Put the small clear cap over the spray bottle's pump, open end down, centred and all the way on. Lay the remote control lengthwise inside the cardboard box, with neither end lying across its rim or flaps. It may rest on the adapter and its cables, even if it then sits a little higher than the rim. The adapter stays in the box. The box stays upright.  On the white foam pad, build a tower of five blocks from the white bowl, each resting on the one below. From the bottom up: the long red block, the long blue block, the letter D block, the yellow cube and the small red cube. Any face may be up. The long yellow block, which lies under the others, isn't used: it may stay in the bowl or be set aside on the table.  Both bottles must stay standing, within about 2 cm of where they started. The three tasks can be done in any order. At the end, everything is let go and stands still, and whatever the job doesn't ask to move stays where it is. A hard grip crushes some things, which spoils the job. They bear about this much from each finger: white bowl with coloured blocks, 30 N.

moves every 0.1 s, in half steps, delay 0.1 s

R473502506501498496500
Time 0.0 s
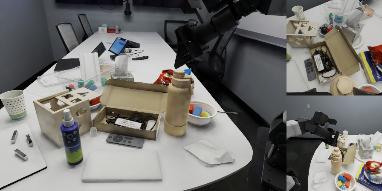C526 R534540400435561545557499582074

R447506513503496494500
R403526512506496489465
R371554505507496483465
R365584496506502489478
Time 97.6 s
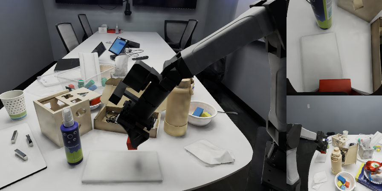C526 R497593363446584507510498600057

R480550464494494511500
R482524485496498510500
R483506493496500512500
R485496495496498510500
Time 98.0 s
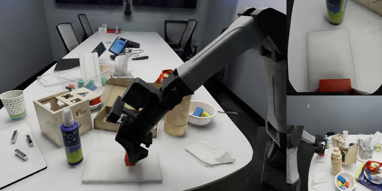C526 R496601358444583505507499600057

R491498494497498508500
R495500495
R499500496
R501500496
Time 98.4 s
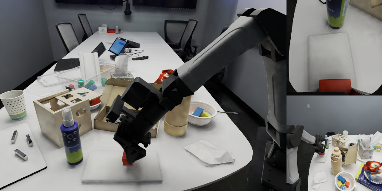C526 R495601358442581504506499600057

hold
R498496498
R498494500
R498496500
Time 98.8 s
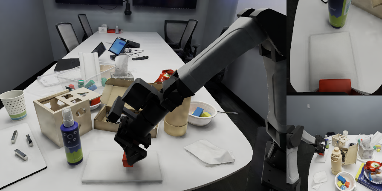C526 R495602357442581503506500600057

R500496502
R500496502
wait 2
R498504498501500504500
R495510495501500508500
R495518495502500512500
R491520492502500514500
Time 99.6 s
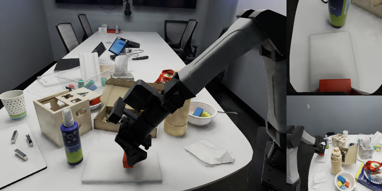C526 R495603357440580503506501600057

R489516492502500514500
R485512493502500512500
R485508495500500510500
R488510496
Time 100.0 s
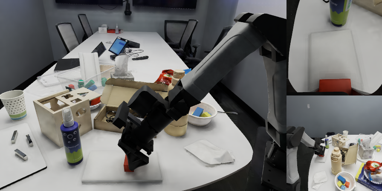C526 R495606356436577503506501600057

R494512497
R499514496
R501514496
R503514496
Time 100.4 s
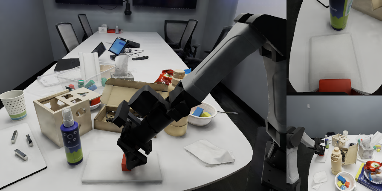C526 R494605356434575503506501600057

R503514496
R503516496
R503514496
R504512499
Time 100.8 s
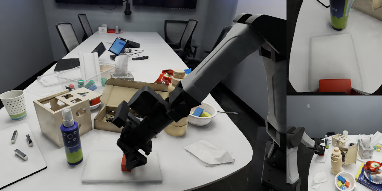C526 R494606356434575503506501600057

R502506500
hold
hold
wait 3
R502500500502500498517
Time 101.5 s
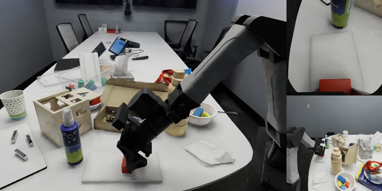C526 R494607356435576502505501600057

R502500500502500498517
R502500500500500498513
hold
hold
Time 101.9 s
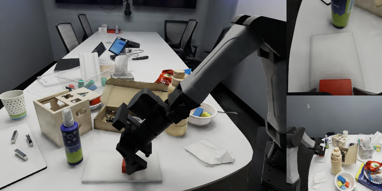C526 R494607355435576502505501600075

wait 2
R510478502
R518454501
R542430505502502498500
R557404511506504499500
